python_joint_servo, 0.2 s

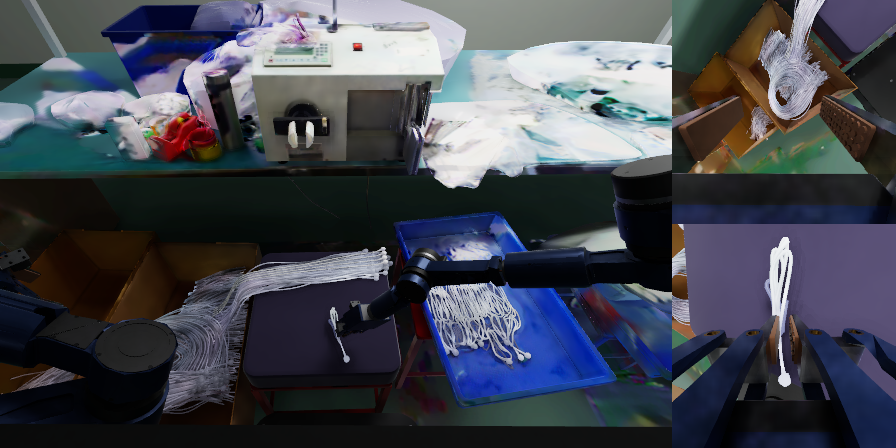R joints -32 86 -53 80 28 46, 404 -12 -184, 14 41 -90, 24 -90 -37, 10. L joints 25 137 146 45 -108 -61, 324 527 146, 30 0 -95, -64 -74 -20, 75. Torso joints 60. Base. Camera 21 1 651, 69 0 -73, 0 -100 0
right.servo_j([-0.557, 1.496, -0.922, 1.388, 0.494, 0.808])
right.gripper.move(0.010)
left.servo_j([0.441, 2.394, 2.543, 0.779, -1.883, -1.071])
left.gripper.move(0.075)
torso.move(0.060)
base.move(0.000, 0.000, 0.000)

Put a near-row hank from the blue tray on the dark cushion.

right.servo_j([-0.569, 1.513, -0.878, 1.437, 0.479, 0.745])
right.gripper.move(0.000)
